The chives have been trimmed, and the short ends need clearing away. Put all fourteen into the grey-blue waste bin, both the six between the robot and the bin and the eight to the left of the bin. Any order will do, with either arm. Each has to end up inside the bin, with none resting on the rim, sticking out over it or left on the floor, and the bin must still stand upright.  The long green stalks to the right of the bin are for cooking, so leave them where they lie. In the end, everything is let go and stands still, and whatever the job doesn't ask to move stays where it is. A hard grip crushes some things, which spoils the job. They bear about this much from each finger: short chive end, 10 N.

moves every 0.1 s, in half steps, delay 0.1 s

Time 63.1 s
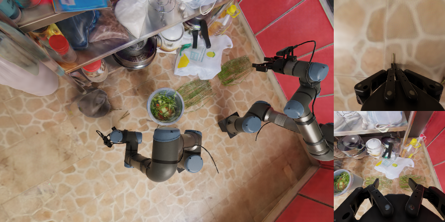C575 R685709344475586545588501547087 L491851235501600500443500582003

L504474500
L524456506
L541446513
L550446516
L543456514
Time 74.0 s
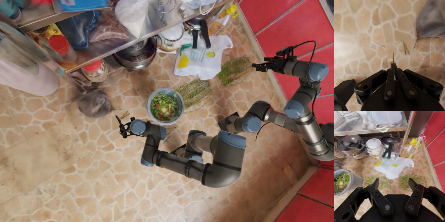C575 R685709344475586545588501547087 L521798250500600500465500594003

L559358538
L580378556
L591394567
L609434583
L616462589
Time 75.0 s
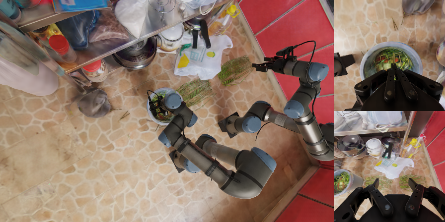C575 R685709344475586545588501547087 L558779282500600500465500594003

L508554529
L500524511
L500512504
hold
hold
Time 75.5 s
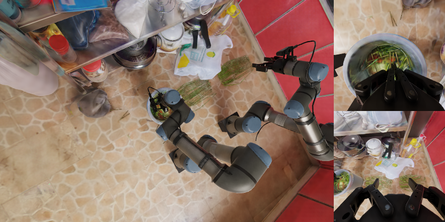C575 R685709344475586545588501547087 L560788287500600500465500594003

hold
L500500500500500500514
L500500500500500500511
L490486495500500500511
L478472493
L441444483499496498500
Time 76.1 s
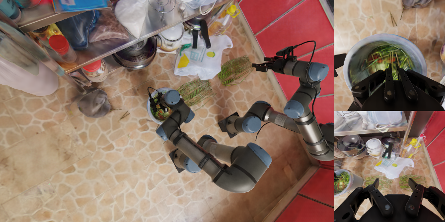C575 R685709344475586545588501547087 L559787287500600500465500594014

L411428479501492497500
L381440473503482497500
L376464475503478497500
L380516476502474495500
L391550481502474495500
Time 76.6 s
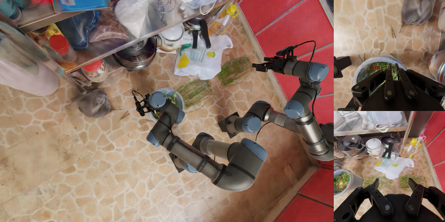C575 R685709344475586545588501547087 L535776281503600502453500588014

L408598483503474497500
L420616487503474497500
L436636487503476497500
L443638489502476495500
L449644489502476495500
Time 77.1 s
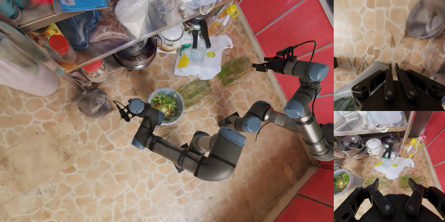C575 R685709344475586545588501547087 L517802278505600505437499578014

L452642490502476495500
L455644489501478497500
L455642489501480497500
L462630489501486497500
L465614492501490497500
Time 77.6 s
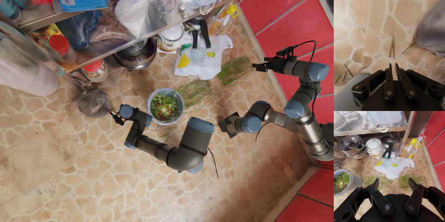C575 R685709344475586545588501547087 L506834276507600507425500566014

L475578496
L482552498
L493520498
L497508499
hold
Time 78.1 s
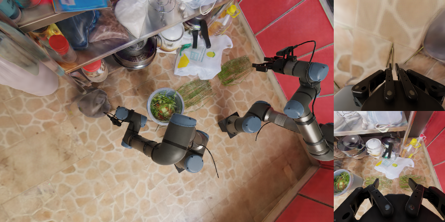C575 R685709344475586545588501547087 L503845275507599507424501565014

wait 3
L501512502
L501524504
L501530504
L501526504
L501518502
L501514502
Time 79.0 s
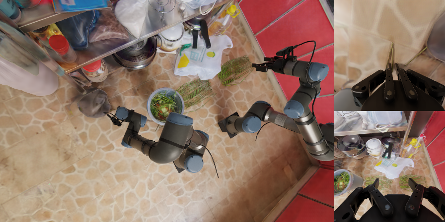C575 R685709344475586545588501547087 L503850275507599507424501565014

L500506500
L500504500
hold
hold
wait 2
L500502500500500500489
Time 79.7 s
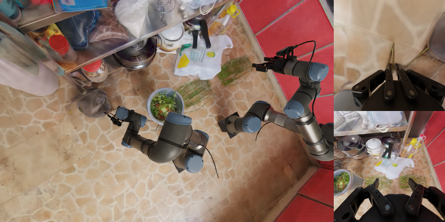C575 R685709344475586545588501547087 L503851275507599507424501565014

L500502500500500500489
L500502500500500500489
hold
L500496500
L500492500
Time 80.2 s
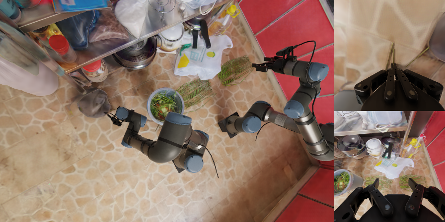C575 R685709344475586545588501547087 L503851275507599507424500565003

L502480499
L500472500
L511456500
L520446501
L524446502
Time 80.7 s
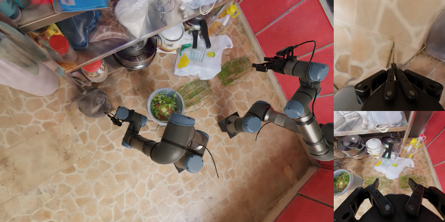C575 R685709344475586545588501547087 L505844275507599507424501565003

L520456501
L511476502
L505488502
hold
hold
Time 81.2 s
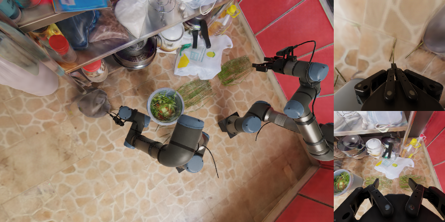C575 R685709344475586545588501547087 L508839275507599507424501565003

hold
L503482503
L507464508
L515422518
L522394524
L524364530
L526360531
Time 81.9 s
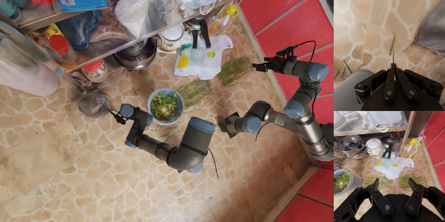C575 R685709344475586545588501547087 L511822279507599507424501565003

L529358532
L533360533
L543362531
L551364528
L567372526
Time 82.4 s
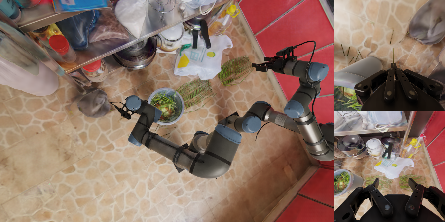C575 R685709344475586545588501547087 L519794286507599507424501565003

L577378523
L598398517
L609412511
L620456501
L623488493
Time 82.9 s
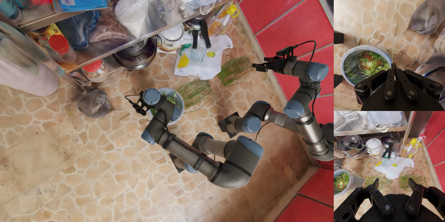C575 R685709344475586545588501547087 L539770290507599507424500565003

L620538479
L613564471
L583588465
L558586466
L527566475
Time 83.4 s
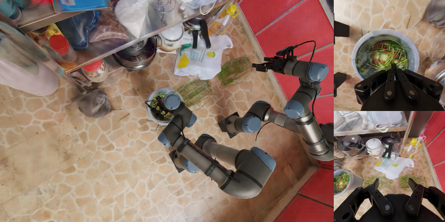C575 R685709344475586545588501547087 L563780284507599507424501565003

L517546481
L504520492
L502510495
hold
hold
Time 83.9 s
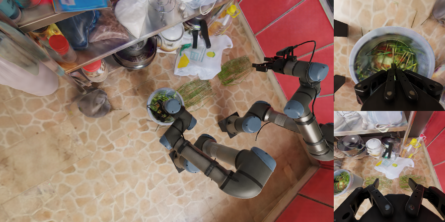C575 R685709344475586545588501547087 L566788281507599507424500565003

L499500498500500500514
L499500498500500500511
L485488495500500500511
L472478493
L430452483500502500500
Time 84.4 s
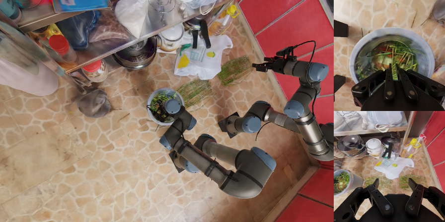C575 R685709344475586545588501547087 L564786281507599507424501565014

L400436477499506503500
L369440469499510503500
L364460467497512503500
L369508467496514501500
L379542472495514504500
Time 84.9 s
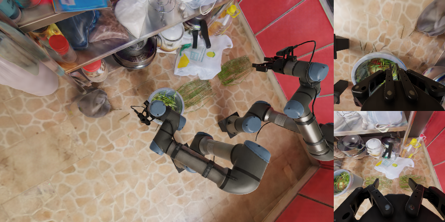C575 R685709344475586545588501547087 L537776274506600505429500570014

L398592478495514504500
L410612480498512505500
L426636485497510503500
L433640486497510503500
L443646489497510503500
